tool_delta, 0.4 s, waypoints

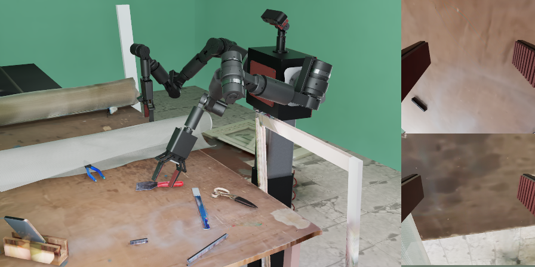R -267 734 2218, 3 100 3, -36 -1 93, 86. L -148 770 1556, -44 83 -33, 67 55 50, 79. Camera 842, 0 34 94, 100 0 0

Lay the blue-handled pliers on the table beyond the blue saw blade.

R499499502500500500500 L606464491524533531501
